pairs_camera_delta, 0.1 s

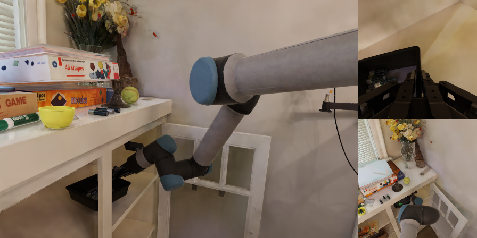R -268 240 934, -80 52 31, 47 21 86, 8. Camera 103, 6 -98 -18

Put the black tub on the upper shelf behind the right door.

position x=-6 y=+0 z=-2 rotation rx=+0.0 ry=+0.1 rz=+0.1 grip=-8
